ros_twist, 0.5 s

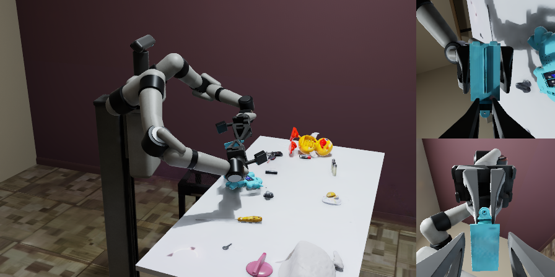R 415 -48 152, -13 94 31, 17 33 -93, 43. L 423 -16 167, 0 -93 -36, 17 35 -92, 12. Base. Camera 594 -1749 807, -16 93 -34, 99 17 0

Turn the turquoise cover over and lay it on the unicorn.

right_twist: {linear: {x: -0.003, y: 0.013, z: 0.005}, angular: {x: 0.00, y: 0.00, z: 0.01}}
right_gripper: {position: 0.044}
left_twist: {linear: {x: 0.000, y: 0.000, z: 0.000}, angular: {x: 0.00, y: 0.00, z: 0.00}}
left_gripper: {position: 0.008}
cmd_vel: {linear: {x: 0.000, y: 0.000}, angular: {z: 0.000}}
